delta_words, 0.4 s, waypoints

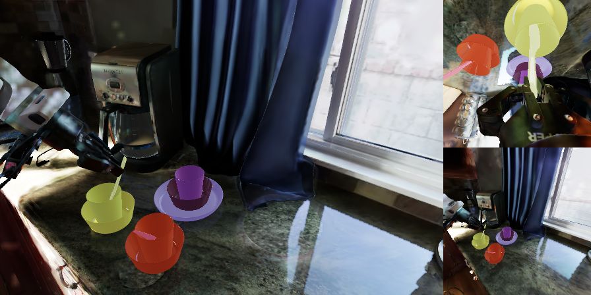R -233 333 523, 62 76 19, -32 3 95, 20. Camera 481, 1 47 88, 100 -1 0

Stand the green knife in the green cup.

R left 1 down 5 away 4 tipaway 1 ccw 1 tipleft 1 close 15
